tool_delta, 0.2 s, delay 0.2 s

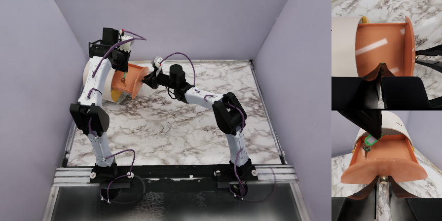R -107 730 607, -92 3 38, 38 1 92, 19. L -197 681 631, 21 78 59, 94 0 -34, 2. Camera 954, 0 87 50, 100 0 0

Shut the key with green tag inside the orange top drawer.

R500500500500500500494 L508503534500501500498
